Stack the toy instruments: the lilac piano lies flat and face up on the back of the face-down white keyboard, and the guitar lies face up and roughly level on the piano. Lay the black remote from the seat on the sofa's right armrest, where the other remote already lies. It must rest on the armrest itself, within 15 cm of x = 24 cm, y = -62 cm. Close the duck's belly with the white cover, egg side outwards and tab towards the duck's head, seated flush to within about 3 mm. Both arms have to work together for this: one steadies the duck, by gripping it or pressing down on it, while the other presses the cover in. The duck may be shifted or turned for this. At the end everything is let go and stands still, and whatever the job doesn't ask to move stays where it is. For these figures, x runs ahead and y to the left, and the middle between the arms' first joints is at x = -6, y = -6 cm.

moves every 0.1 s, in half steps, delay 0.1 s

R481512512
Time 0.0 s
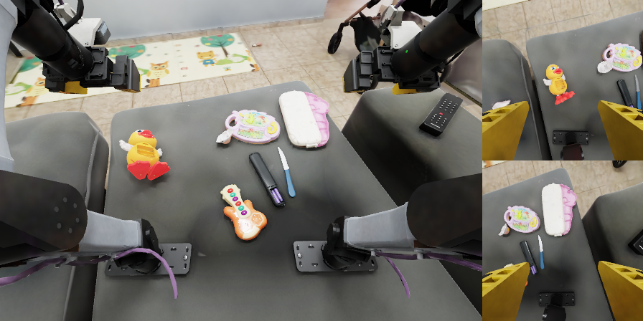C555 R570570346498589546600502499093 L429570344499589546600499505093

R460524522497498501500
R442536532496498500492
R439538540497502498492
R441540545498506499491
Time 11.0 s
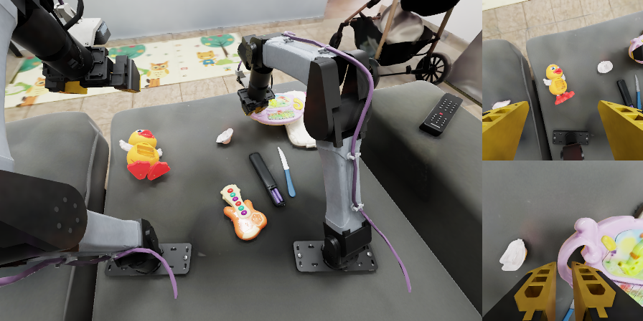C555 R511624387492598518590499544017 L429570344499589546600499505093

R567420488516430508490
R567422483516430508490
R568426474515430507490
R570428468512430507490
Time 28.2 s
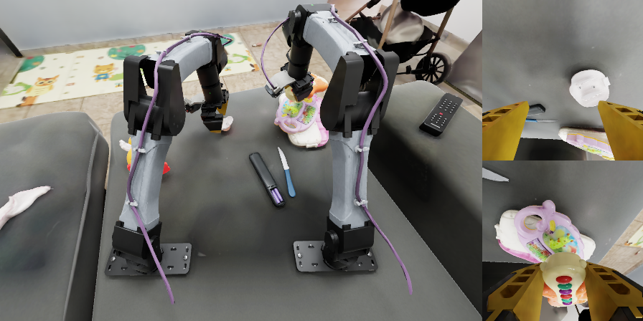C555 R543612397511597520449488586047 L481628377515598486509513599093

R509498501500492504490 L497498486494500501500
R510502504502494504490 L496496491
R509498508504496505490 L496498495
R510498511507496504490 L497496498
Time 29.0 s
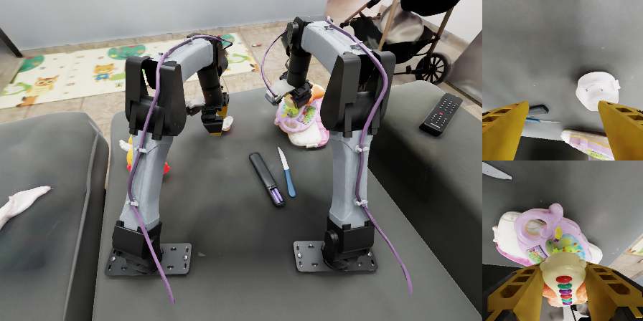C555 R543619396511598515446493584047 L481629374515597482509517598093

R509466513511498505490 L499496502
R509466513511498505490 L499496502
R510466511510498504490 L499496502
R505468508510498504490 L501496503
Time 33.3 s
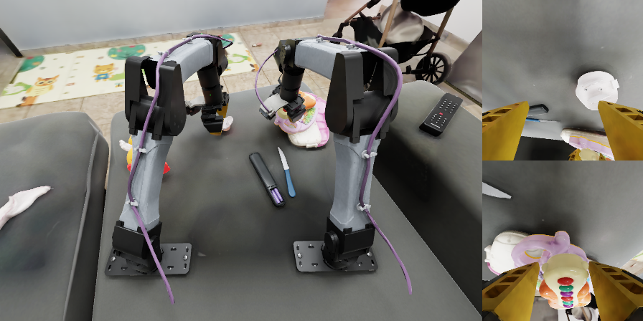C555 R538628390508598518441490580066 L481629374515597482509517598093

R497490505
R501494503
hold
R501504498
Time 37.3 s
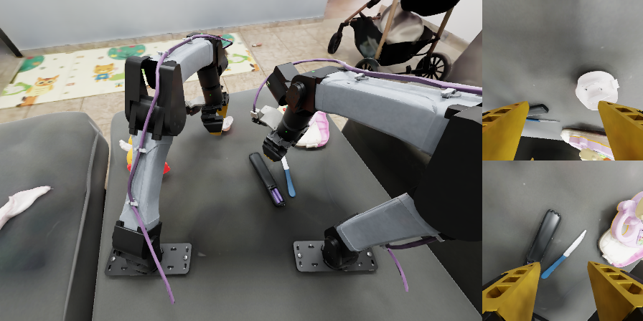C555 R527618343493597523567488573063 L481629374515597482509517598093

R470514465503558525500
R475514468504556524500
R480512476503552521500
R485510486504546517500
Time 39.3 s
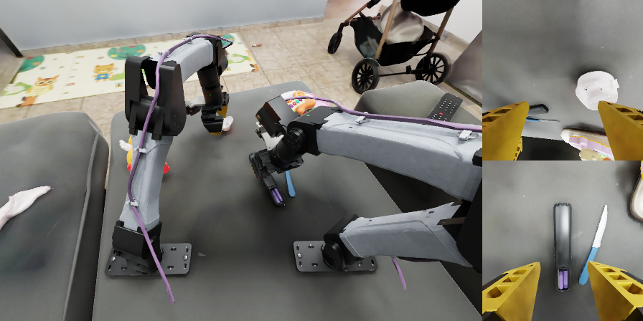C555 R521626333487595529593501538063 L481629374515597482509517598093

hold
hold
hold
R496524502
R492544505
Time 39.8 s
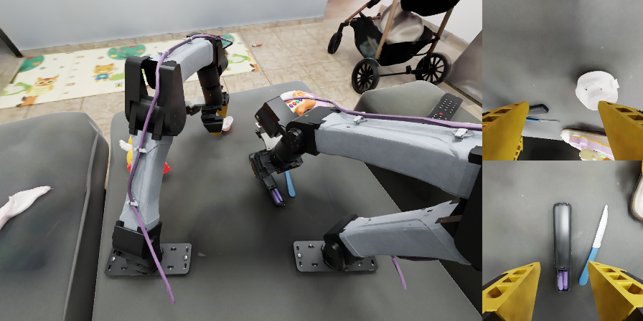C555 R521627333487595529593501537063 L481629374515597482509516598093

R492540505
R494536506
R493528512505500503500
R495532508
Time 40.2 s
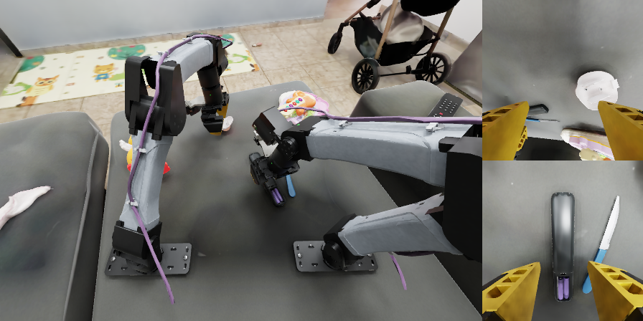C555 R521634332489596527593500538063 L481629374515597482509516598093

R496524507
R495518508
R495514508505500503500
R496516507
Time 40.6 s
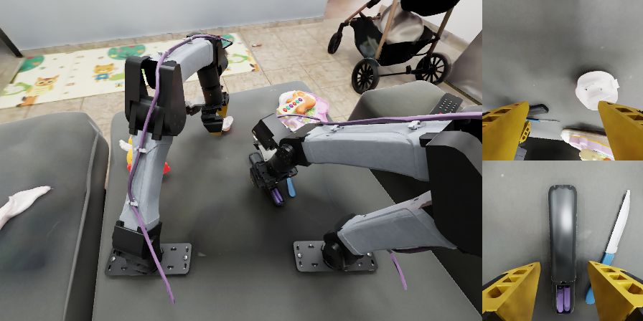C555 R521639332489595528593500538063 L481629374515597482509516598093

R497510505
R495510504
R495512504
R499516502
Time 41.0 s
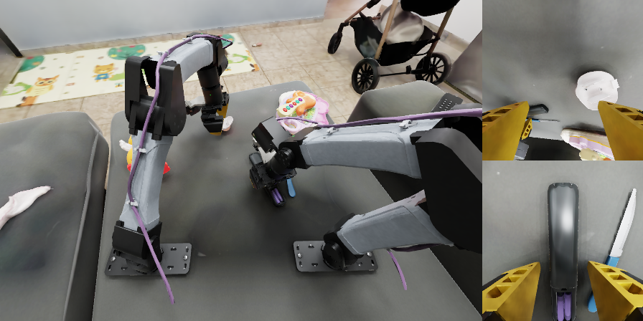C555 R521641333488595529593500538063 L481629374515597482509516598093

R498514503
R498506503
R497500505
hold
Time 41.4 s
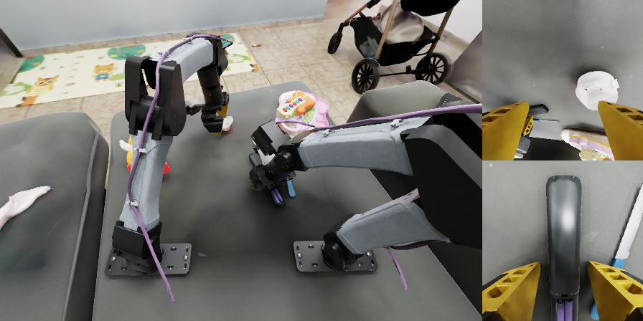C555 R520643333488595529593500538063 L481629374515597482509516598093

hold
R500500500500500500491
R500500500500500500491
R500500500500500500482
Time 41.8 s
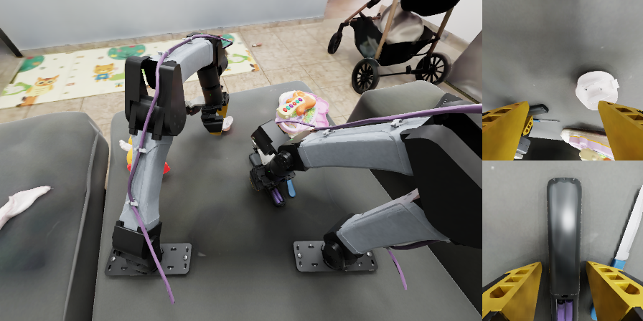C555 R520643333488595529593500538056 L481629374515597482509516598093

R500500500500500500482
R500500500500500500482
R500500500500500500482
R500500500500500500482
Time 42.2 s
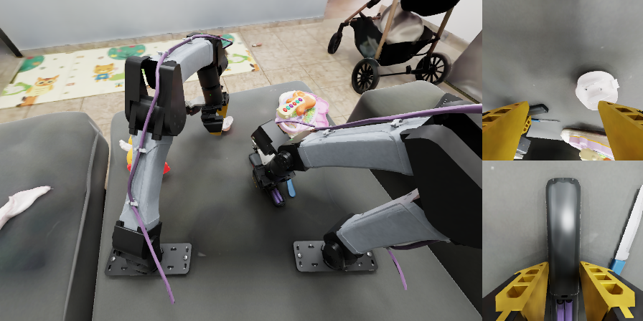C555 R520643333488595529593500538039 L481629374515597482509516598093

R500500500500500500491
R500500500500500500491
R500500500500500500491
hold
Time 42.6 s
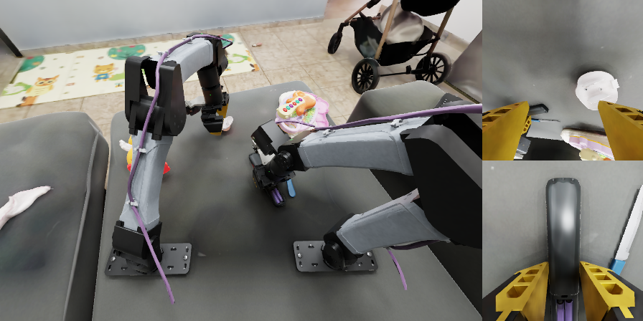C555 R520643333488595529593500538039 L481629375515597482509516598093

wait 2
R500474500
R500450500
R500422500
R498396503
R511392505505504503490
R530404498502508501490
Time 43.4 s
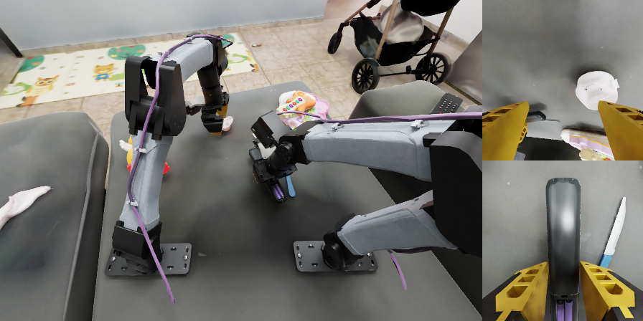C555 R520635334488595530593500538039 L481629375515597482509516598093

R559424490499514497490
R579434491498518496490
R587438493500520496490
R589436494502520497490
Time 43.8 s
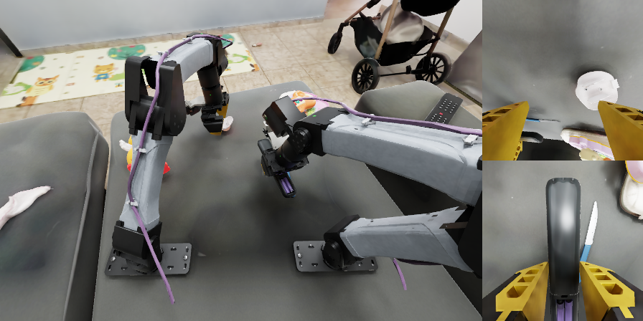C555 R527626333490595531595500530039 L481629375515597482509516598093

R584434494504516498490
R584434494505516496490
R580436493505514496490
R578436492504512498490
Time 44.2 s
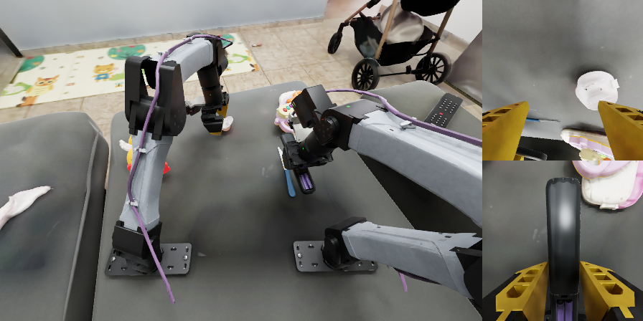C555 R541619333496594533599499516039 L481629375515597482509516598093

R579436491506512499490
R577436490506510499490
R573436489504508500490
R570436490506508502490
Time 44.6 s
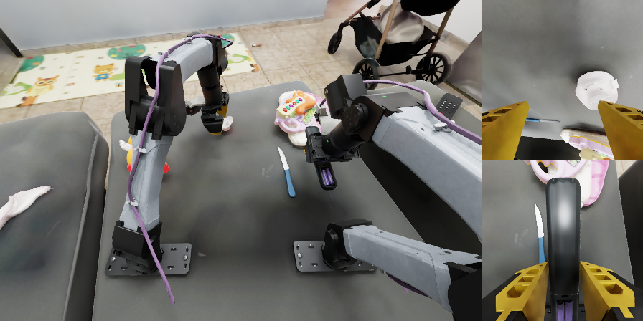C555 R555613334503594535600496503039 L481629375515597482509516598093

R566436489506508502490
R564436488506506502490
R563436490508506503490
R565436491508506503490
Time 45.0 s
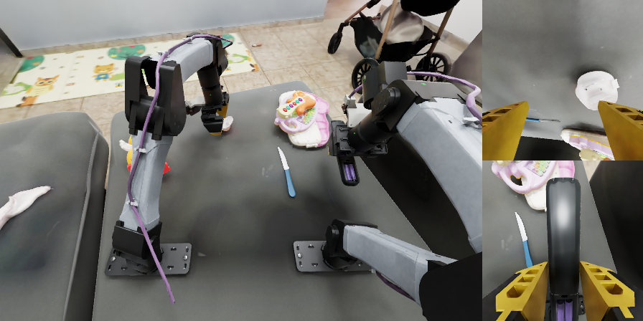C555 R569606333509593535599494490039 L481629375515597482509516598093

R562440492508506503490
R561442493505506503490
R560444495505506503490
R560444498508506503490
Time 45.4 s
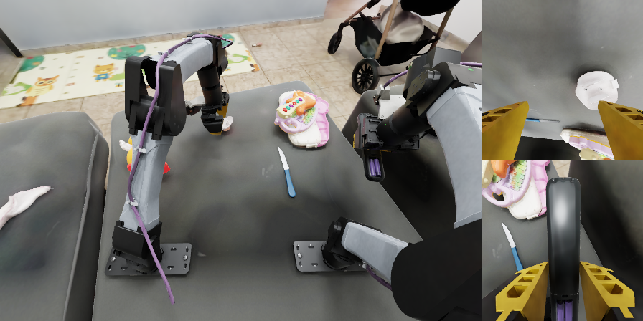C555 R582600332514592536597493479039 L481629375515597482509516598093

R560442498508506503490
R560442498508506503490
R561440501509506501490
R562442499509508501490
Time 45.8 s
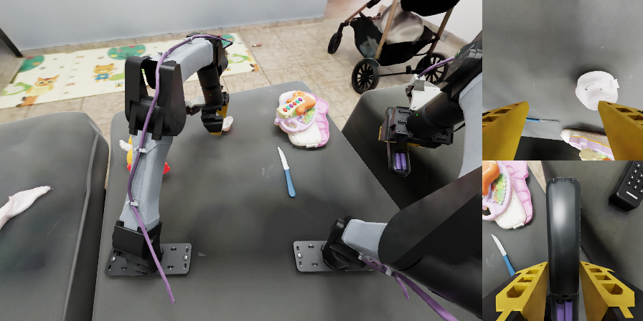C555 R595593332519592536595493468039 L481629375515597482509516598093

R560442498511508502490
R562440499511510502490
R561440501511510502490
R561440501511510502490
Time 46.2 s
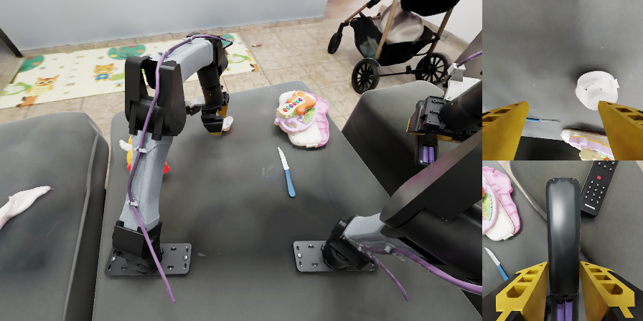C555 R608587331523591535591493458039 L481629375515597482509516598093

R561442501511510502490
R562444499509510501490
R562444499509510501490
R563444497509512501490
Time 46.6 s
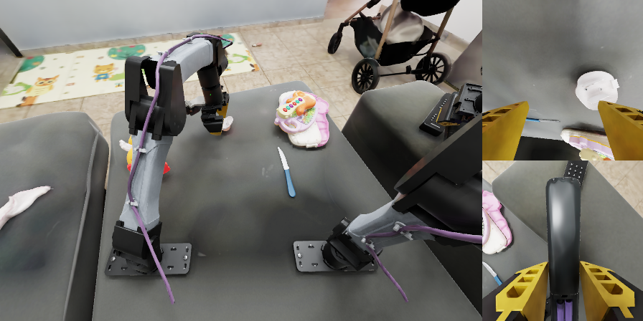C555 R621581332528590534586493449039 L481629375515597482509516598093

R563444497511512502490
R563444497511514502490
R559450497511514502490
R554458496510514504490
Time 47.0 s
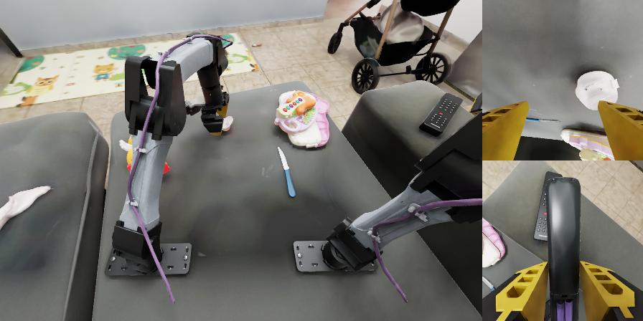C555 R634574332533588533580492441039 L481629375515597482509516598093

R546472494508514505490
R542482493507514507490
R535496494505512508490
R529504495505510508490
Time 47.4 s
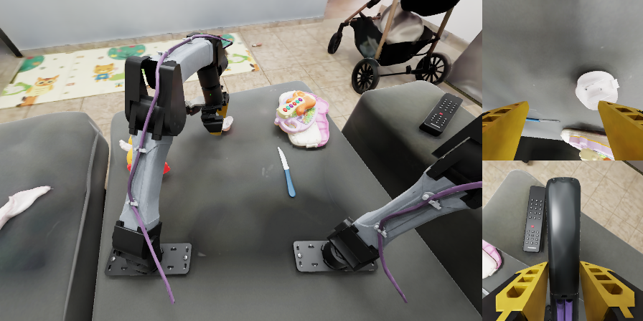C555 R644572332535588531575494435039 L481629375515597482509516598093

R522520495504510509490
R519528493502508508490
R514544492501506510490
R513562494500504512490
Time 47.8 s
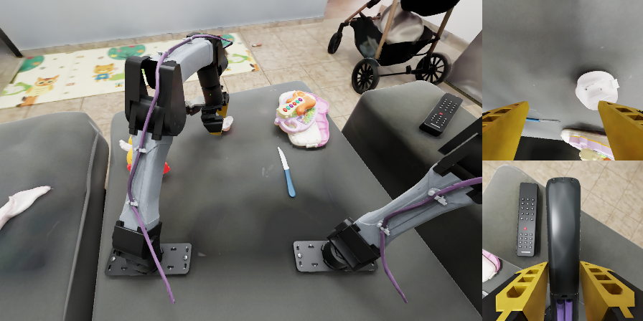C555 R647577331531591529573496432039 L481629375515597482509516598093

R514574497498504511490
R515572502500504507490
R517546503
R518538505504502500490
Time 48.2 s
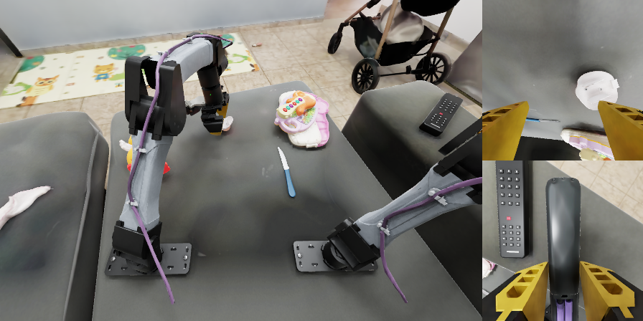C555 R646591330523594524572499431039 L481629375515597482509516598093

R518532505506502499490
R514536504503502502490
R512528503
R513522501
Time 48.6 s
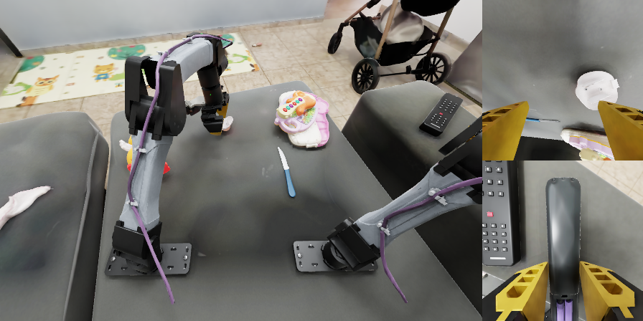C555 R646597330521595523572500431039 L481629375515597482509516598093

R512520500503502499490
R509518501
R511514502504500500490
R511510502
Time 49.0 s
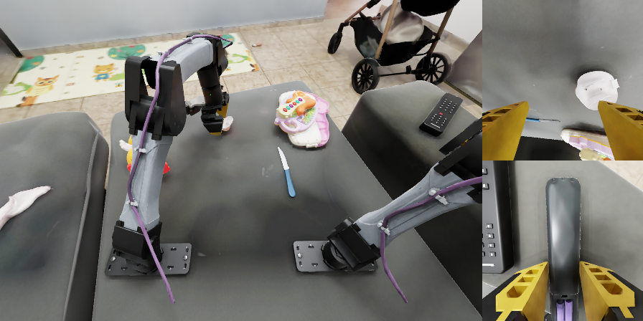C555 R646601331521595522572500431039 L481629375515597482509516598093

R509512501
R507514500
R508516498
R504514498
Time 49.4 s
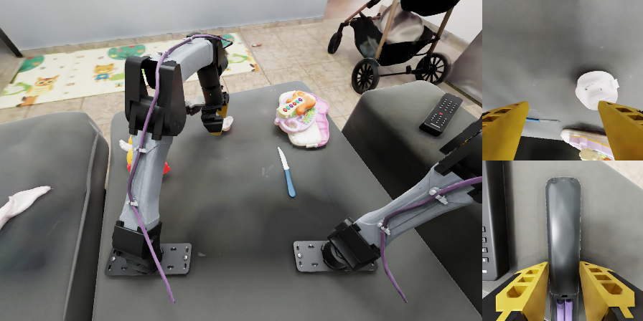C555 R647603331521595523572500431039 L481629375515597482509516598093

R503512495
R502512497
R502512497
R502512497501500503518
R503512495501500503518
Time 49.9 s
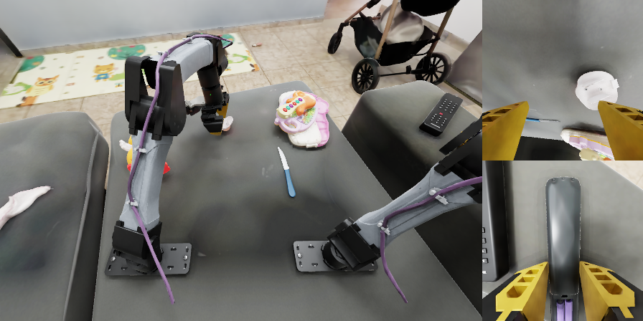C555 R647603331522595523572500431041 L481629375515597482509516598093

R502510497501500503513
R499508497
R498508496
R499508497
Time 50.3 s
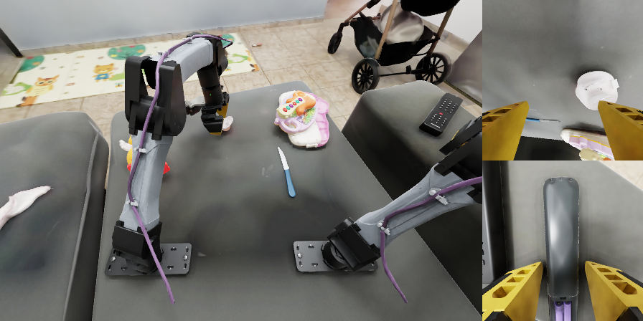C555 R648603331522595523572500430056 L481629375515597482509516598093

R499508497
R498508496
R497508498
R497508498
R497508498
R497508498
R497508498
R497508498
R497508498
R497508498
R497508498
R497508498
R497508498
R497496498 L500478500503500499500
R497484498 L500454500507500497500
R497472498 L501446510511500497500
R497458498 L501442517515502498500
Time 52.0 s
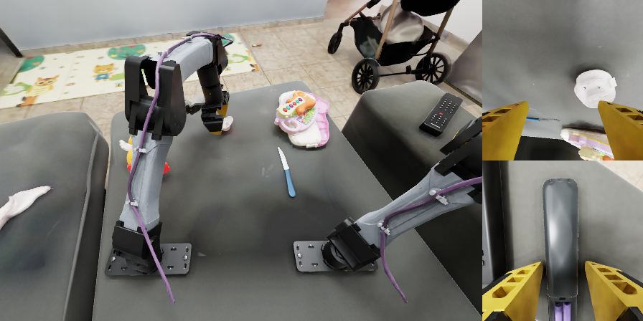C555 R648603331522595523572500430056 L482627375516597484509515598093

R485438493501504503500 L502468534519504503500
R474418488503506499500 L502498546523506505500
R454412476501514498514 L501520555525508509495
R436412462502524497514 L503536566527510510495
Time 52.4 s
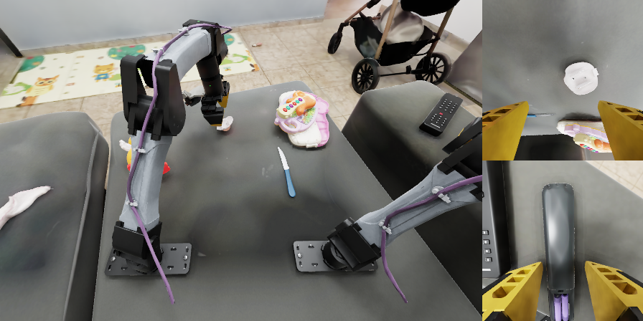C555 R648601330520596522571501429059 L482622380516598493510506599092

R423404454503530495516 L505534553521510508500
R418402451503532492510 L503534537512506507500
R434420458502526494505 L503534525506504506500
R441442463498524496509 L503534518503504507500
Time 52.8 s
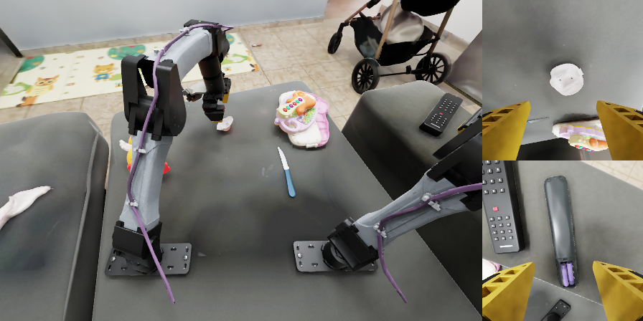C555 R640591325523595521562503422078 L482622385514599502512497599089

R445458468497520498509 L504534517501504506500
R445460468497518498505 L502534515501504506500
R450456474499514494500 L501530513
R461462480500510493500 L500520507
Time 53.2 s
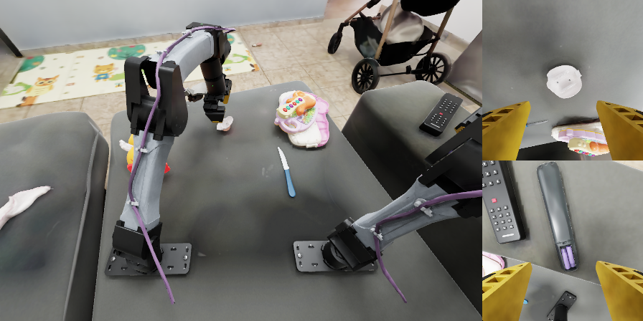C555 R635590321522596518554503416087 L483625387513599502514496599089

R468474487500508493500 L500506504
R475484491500506493500
R478484493501504491500
R483478497501502487500
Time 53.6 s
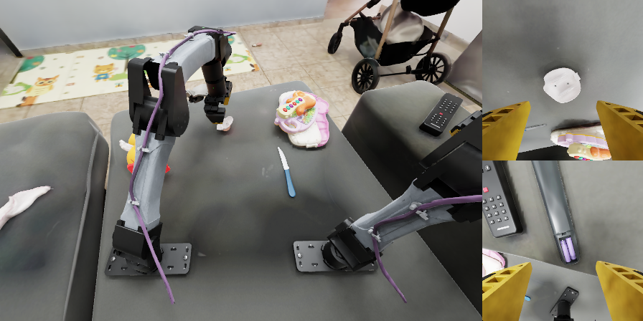C555 R632592319520597516552503414087 L483626387512599503514496599089

R490472501503502483500
R494464501505502482500
R498460503506502483500
R498456503506502483500
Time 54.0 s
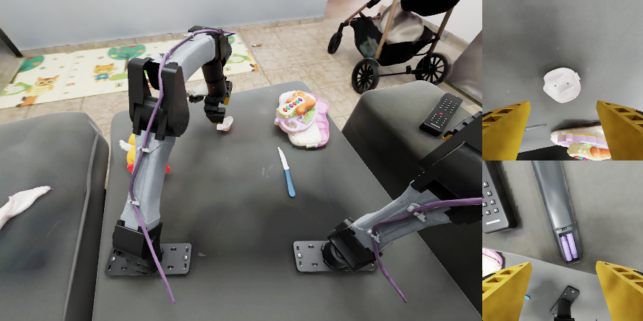C555 R631595318519597515551503414087 L483626388512599503514495599089

R498456503506502483500
R496456502505502484500
R494456501505502484500
R496462502504502486500
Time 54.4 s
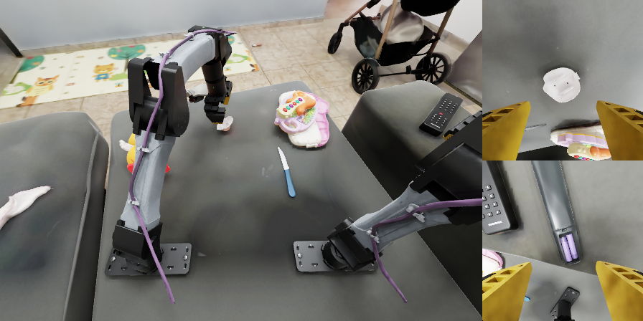C555 R631593318521597516551503414087 L483626388512599503514495599089

R499472502502500489500
R503486502
R506492502
R506494502
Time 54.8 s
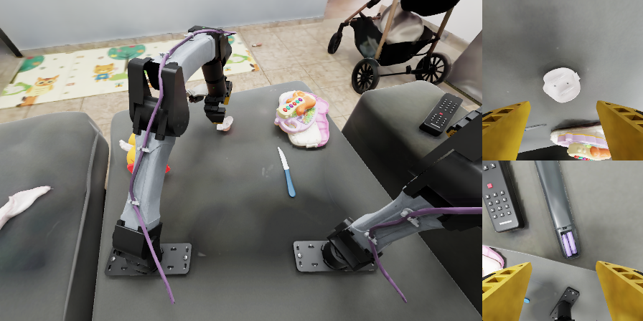C555 R630590318525595517551501414087 L483626388512599503514495599089

R505494503
R503498502
hold
R502504501
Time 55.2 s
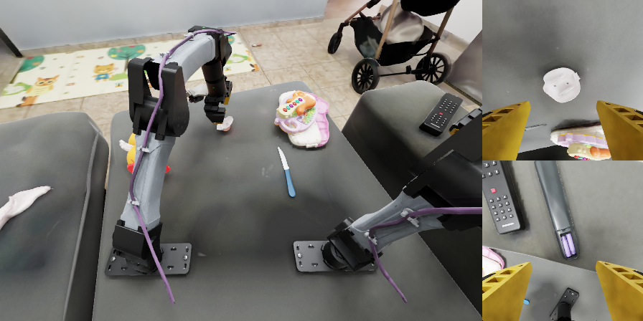C555 R630589318527595517551501414087 L483626388512599503515495599089

R502504501
R500504500
R500504500
R500506500
R500504500
R500504500
R500504500
R499504502 L502522501498498496500
L502540504497498493500
L502542504495498492500
L504550505496498495500
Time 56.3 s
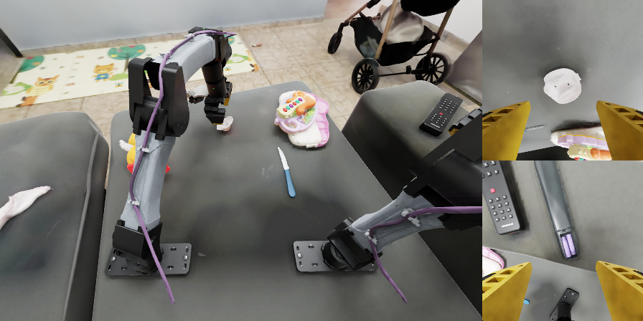C555 R630589318526595517551501414087 L483628387512599502515497599089

L505548508499498494500
L506544506502498494500
L506542506502498494500
L506534509502498494500
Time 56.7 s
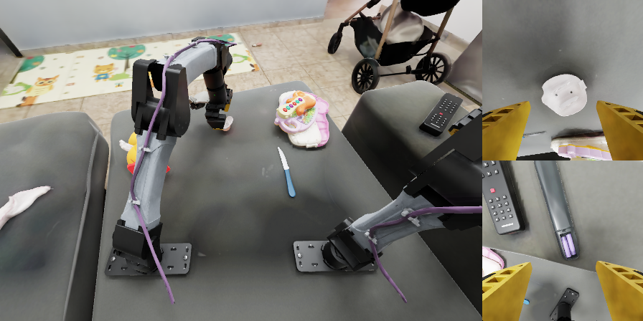C555 R630589318526595517551501414087 L483634387511599499515499599089

L508526510504498493500
L509528508502498494500
L507532504
L508530505502498494500
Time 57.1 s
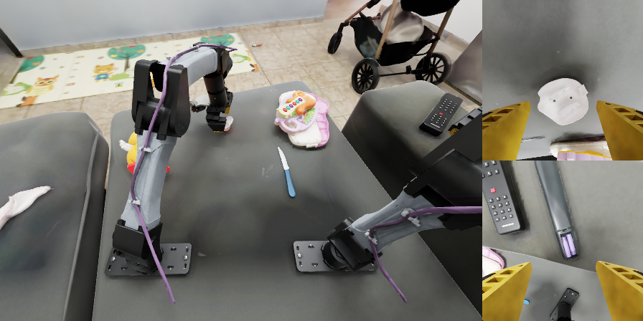C555 R630589319526595517551501414087 L483637387512599500515498599089

L508526503
L506522502
L508514503
L508512503
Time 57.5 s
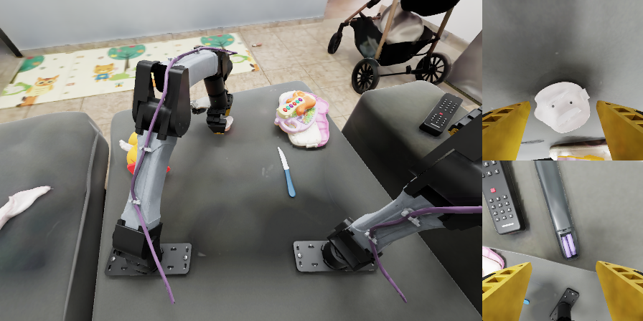C555 R630589319526595517551501414087 L483639388512599501515498599089

L506510502
L507512500500498496495
L504508500500498496495
L504504500499498497489
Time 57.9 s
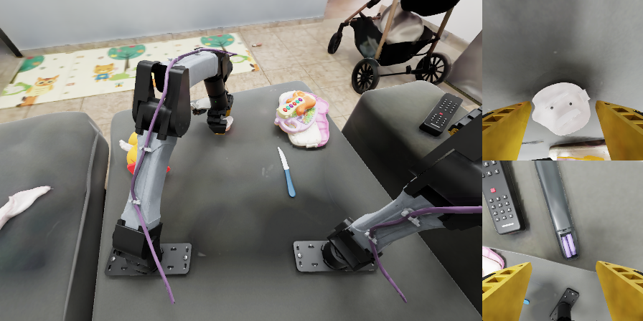C555 R630589319526595517551501414087 L483640388513599501514498599085

L503498502501498498489
L501498503501500498489
L501498503500500500489
L500498500500500500489
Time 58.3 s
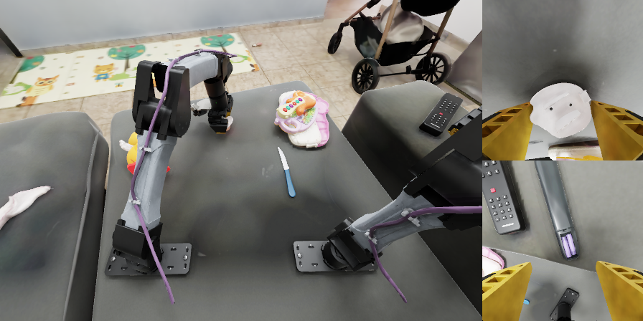C555 R630589319526595517551501414087 L484641388514599501514497599070

L498498499500500500489
L498498499500500500495
L498498499500500500495
L498498499500500500495
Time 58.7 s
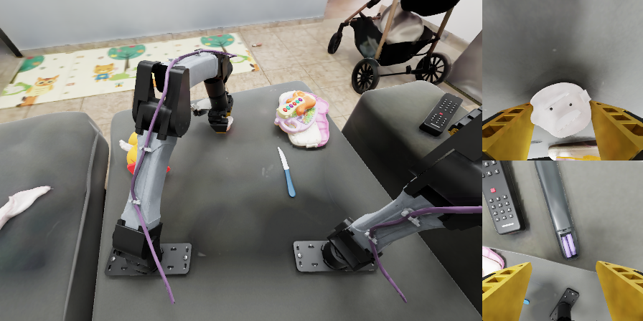C555 R630589319526595517551501414087 L484641388514599501514497599067

L498498499500500500505
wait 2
R496482500500498500500 L498474499
R490462501503494499500 L498450499
R467468508506480494500 L500424500503500499500
R440484512511466490500 L499402502
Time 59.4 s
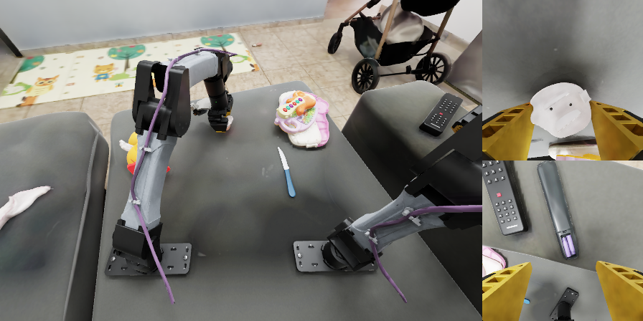C555 R631586319528594518552501415087 L484639388514599501514497599067

R418500514514456490500 L498398496507500497500
R414496519520450484500 L496396491509500496500
R424490528526448478500 L495398485510500495500
R429494533526448478500 L495380490516500493500
